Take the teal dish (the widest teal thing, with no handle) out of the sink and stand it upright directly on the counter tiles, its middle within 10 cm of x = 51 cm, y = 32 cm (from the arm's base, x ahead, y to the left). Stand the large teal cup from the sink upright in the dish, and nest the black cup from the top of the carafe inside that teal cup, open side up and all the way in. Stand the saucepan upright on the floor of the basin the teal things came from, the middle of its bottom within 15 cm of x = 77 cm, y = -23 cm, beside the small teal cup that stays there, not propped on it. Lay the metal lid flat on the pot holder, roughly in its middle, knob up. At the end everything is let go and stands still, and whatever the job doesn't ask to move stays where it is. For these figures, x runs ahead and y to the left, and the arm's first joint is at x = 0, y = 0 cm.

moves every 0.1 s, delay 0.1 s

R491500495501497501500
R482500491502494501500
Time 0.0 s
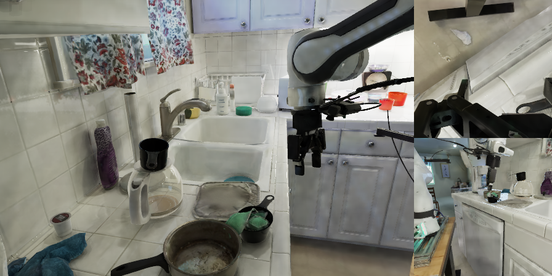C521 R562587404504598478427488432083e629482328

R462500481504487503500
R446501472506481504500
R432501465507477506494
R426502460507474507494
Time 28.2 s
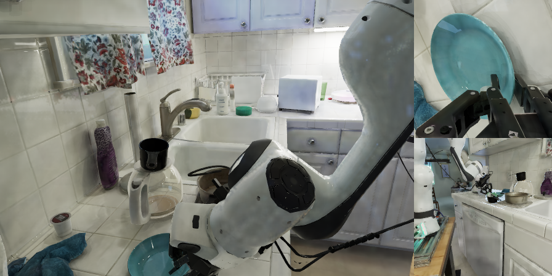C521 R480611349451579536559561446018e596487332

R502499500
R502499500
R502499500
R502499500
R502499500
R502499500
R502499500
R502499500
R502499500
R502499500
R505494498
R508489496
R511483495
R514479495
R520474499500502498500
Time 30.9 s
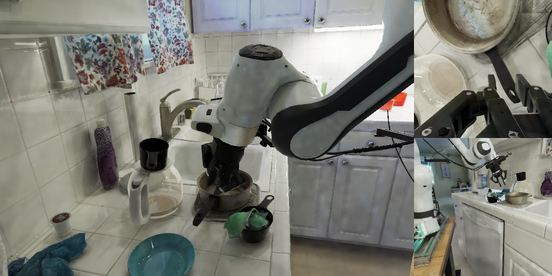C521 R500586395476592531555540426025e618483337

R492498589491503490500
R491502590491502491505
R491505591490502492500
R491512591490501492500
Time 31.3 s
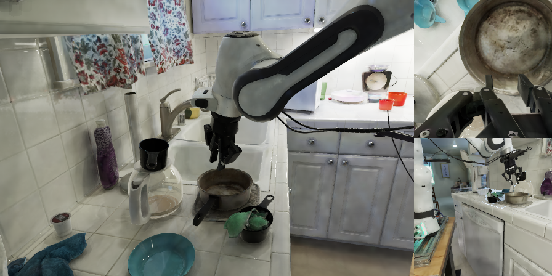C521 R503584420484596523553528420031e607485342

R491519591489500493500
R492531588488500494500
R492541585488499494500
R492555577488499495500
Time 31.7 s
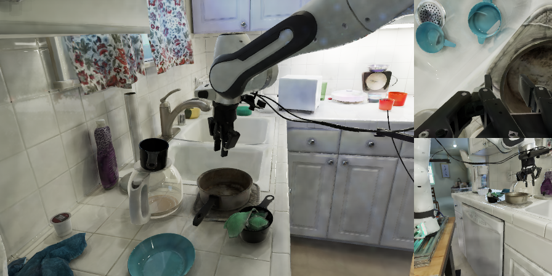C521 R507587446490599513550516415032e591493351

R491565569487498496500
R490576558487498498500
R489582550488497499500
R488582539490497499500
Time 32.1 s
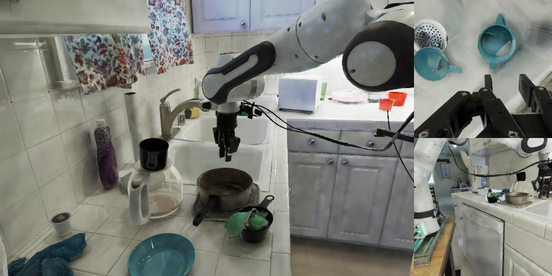C521 R511604465495600501548503412032e578508367

R486580529491497500500
R483569517493496501500
R481558510495496502500
R481542504496496502500
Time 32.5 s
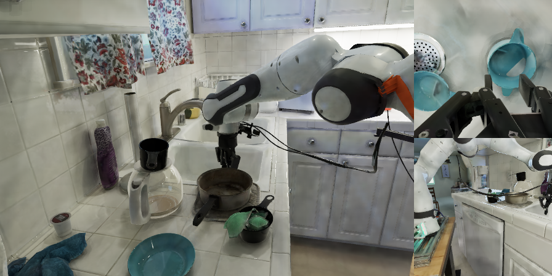C521 R512626474497600494547496412032e573524379

R482529501498496502500
R483518500498496503500
R485511500498496503500
R486508500499497503500
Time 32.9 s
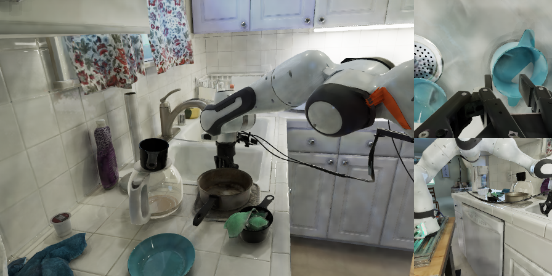C521 R511633475498600492548494412032e571530382

R488508499498497503500
R488509498498497503500
R488510498498497503500
R491509498498497502500
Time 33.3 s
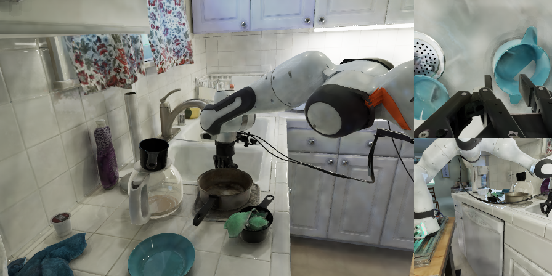C521 R510633475496600492548495413032e571531382

R494507499
R497504500
hold
R500498500
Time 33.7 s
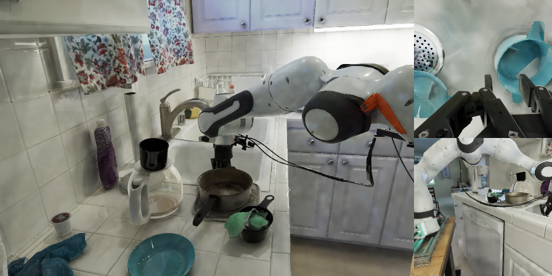C521 R508636475495599491550494414032e571533383

R501497500
R501498499
R501499499
R501499498
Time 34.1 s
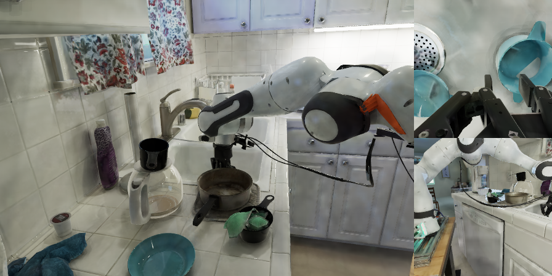C521 R507636475495599490550494414032e571534383

R501499498
R501499498
R501499498
R501499498
R499509497
R498519497
R497531496
R497540498
R497540501
R497535503
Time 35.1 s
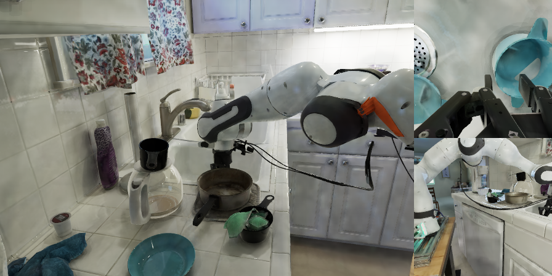C521 R507642472496599488551492414032e570536384

R497527505503501501500
R496521506503501501500
R496513506503501501500
R496508506503501501500
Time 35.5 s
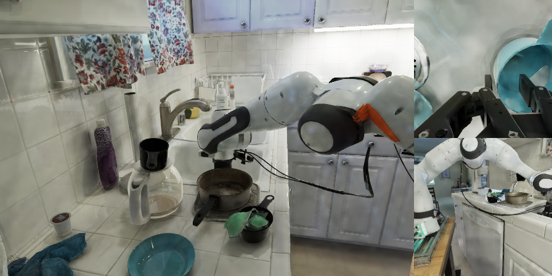C521 R507650472497599488551492414032e569540384

R496505507503501501500
R496504507503501501500
R496504507503501501467
R496504507503501501467
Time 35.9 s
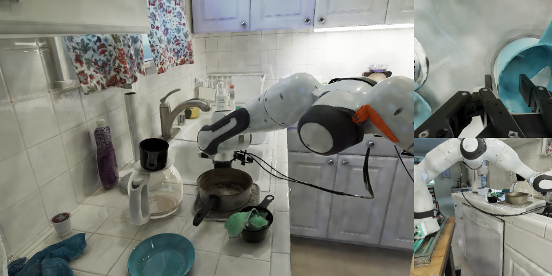C521 R507651472496599489551492414031e569540384

R497504505502501501471
R498504503501501501480
R499503502501501500490
hold
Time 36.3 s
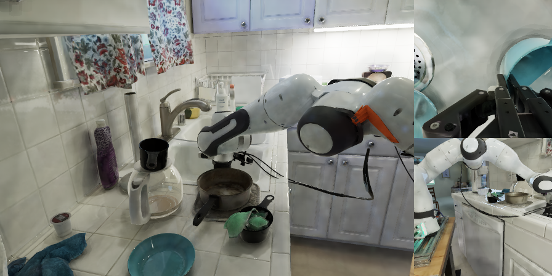C521 R506651473495599491550494414003e569541385

hold
hold
hold
hold
hold
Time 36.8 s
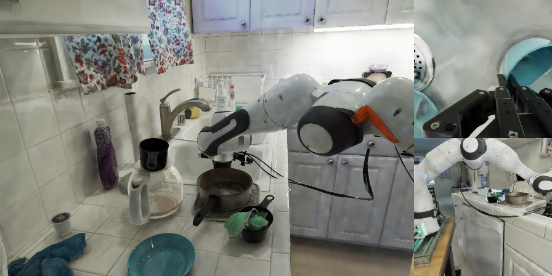C521 R506651473495599491550494414003e569541385

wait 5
R500495500
R501488501
R502480502
R503471503
R505459504
R508449504498500499497
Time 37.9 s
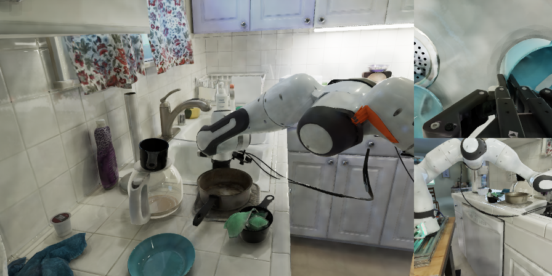C521 R505650474494600492550496413003e569541384

R513436503497501498497
R516427503497501498497
R519415503497503497497
R520407502496504496497
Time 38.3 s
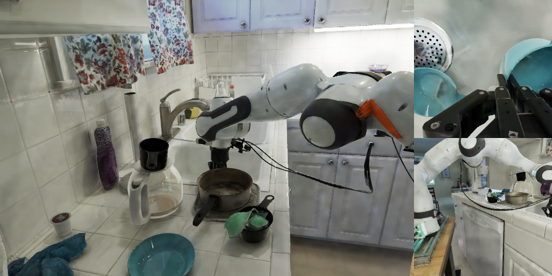C521 R504636477493599493548497412003e570537384

R521400498496505496497
R520397496495506496497
R518400484495509496497
R515404474495510495497
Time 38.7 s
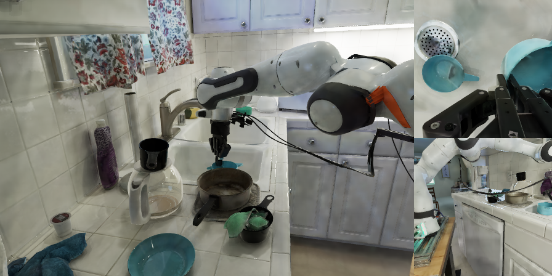C521 R505610478493599491543495410003e574529383

R511416456495512495497
R507425440494513495497
R503440423494515494497
R504452410494515494497
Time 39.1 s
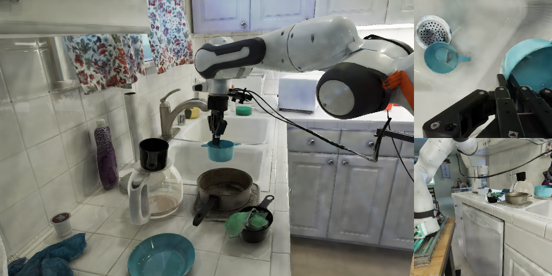C521 R502588469492599489531492405003e576520378

R505465402495515494497
R507474398495515495497
R508483399497515497497
R509490400498515497497
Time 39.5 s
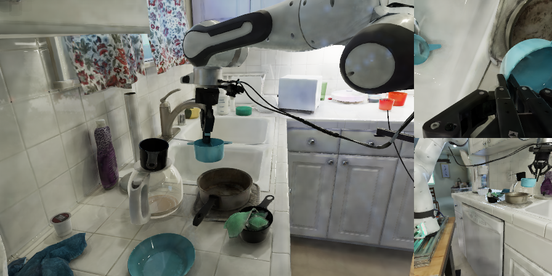C521 R494578444494599486515487402003e578506364

R508496401499515497497
R506500401500515498497
R502504403501515498497
R499507405502515498497
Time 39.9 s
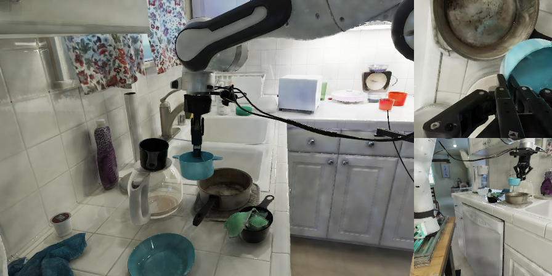C521 R488578417493599487498487401003e585496351

R496510409503516499497
R493512414504516499497
R492516421505515499497
R491518428505515499497
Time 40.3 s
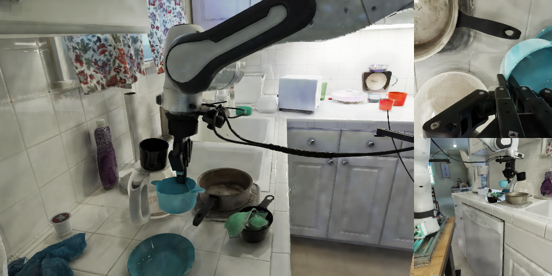C521 R479583390491599491481490402003e589491342

R494520444504512499497
R498521457504510499497
R504519477503507498497
R508518491503504498497
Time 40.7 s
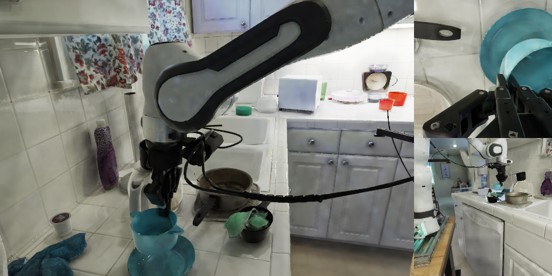C521 R472591370490599495469492405003e588491337

R511510500502502498497
R513504504
R514498504
R514495503
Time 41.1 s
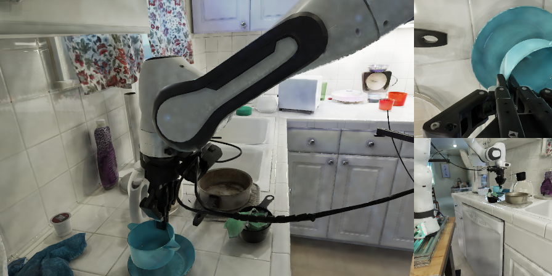C521 R471596368490599496465493406003e586492337

R514495503
R514495503
R514495503
R513494502
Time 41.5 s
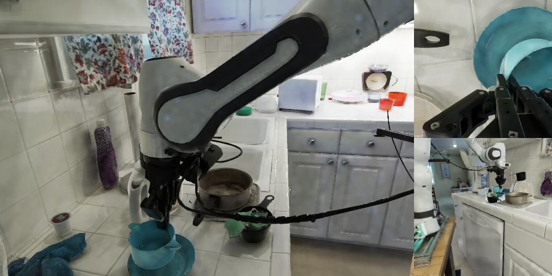C521 R472596369490600497466494406003e586492337

R510494501
R507496499
R504498499
R502500499
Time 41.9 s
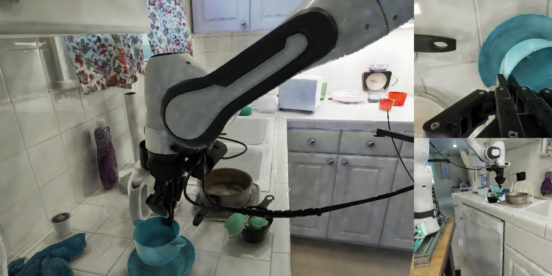C521 R474594369490600498466495406003e589490337

hold
R499502500
R498501500
R498501500
